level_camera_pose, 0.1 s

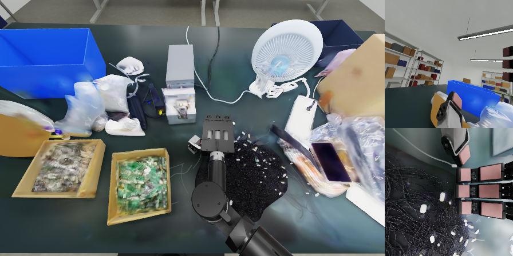R 70 582 262, -64 51 57, 76 34 55, 10, tips -20 94 158, -34 100 130, -40 120 108, -36 141 85. L -577 326 75, -2 60 80, -2 80 -60, 122, tips -34 -91 164, 69 -223 214, 66 -250 189, 61 -267 155. Camera 586, 2 87 49, 100 -2 0
R517645315436551557576534555010t500500500i500500500m500500500r500500500 L356582269498560580498580440122t500500500i500500500m500500500r500500500

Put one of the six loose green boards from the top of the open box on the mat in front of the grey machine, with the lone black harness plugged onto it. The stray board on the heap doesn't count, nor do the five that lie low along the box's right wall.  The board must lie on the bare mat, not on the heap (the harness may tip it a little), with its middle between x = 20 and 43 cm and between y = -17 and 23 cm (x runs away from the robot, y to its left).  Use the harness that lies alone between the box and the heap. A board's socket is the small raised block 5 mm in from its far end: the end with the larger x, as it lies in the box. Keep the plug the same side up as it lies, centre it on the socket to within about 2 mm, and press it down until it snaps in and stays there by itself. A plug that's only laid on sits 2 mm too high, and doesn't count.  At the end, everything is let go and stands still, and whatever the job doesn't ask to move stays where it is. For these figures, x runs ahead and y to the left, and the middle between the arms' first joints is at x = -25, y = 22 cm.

R517646316436551557576534555009t499500500r500501501 Li499500500
